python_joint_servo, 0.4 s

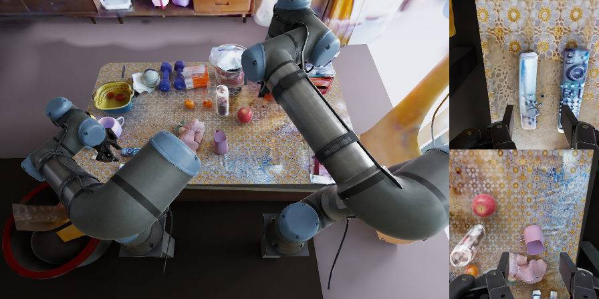R joints -61 -77 -95 -94 97 119, 410 -168 377, 0 13 -99, -100 1 0, 54. L joints -37 -70 -134 -75 83 -37, 295 396 125, 1 -20 -98, 100 0 1, 49. Camera -183 -45 1019, 49 0 -87, 0 -100 0
right.servo_j([-1.066, -1.346, -1.652, -1.643, 1.688, 2.069])
right.gripper.move(0.054)
left.servo_j([-0.639, -1.228, -2.342, -1.307, 1.450, -0.642])
left.gripper.move(0.049)

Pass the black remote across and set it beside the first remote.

left.servo_j([-0.642, -1.214, -2.309, -1.354, 1.449, -0.645])
